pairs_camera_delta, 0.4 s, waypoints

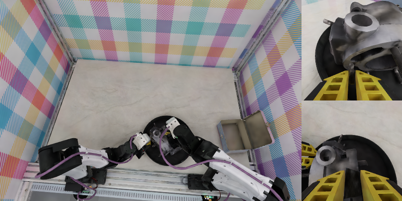R 95 155 883, -40 -19 90, 80 -54 24, 21. L -17 211 947, 69 -25 68, 62 69 -37, 8. Camera 1000, 1 -48 -88

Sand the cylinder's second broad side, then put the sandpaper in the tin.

R: position x=-1 y=+8 z=+8 rotation rx=-1.3 ry=-0.9 rz=+0.0 grip=-5 | L: position x=+0 y=+0 z=+0 rotation rx=+0.0 ry=-0.5 rz=+0.3 grip=-5
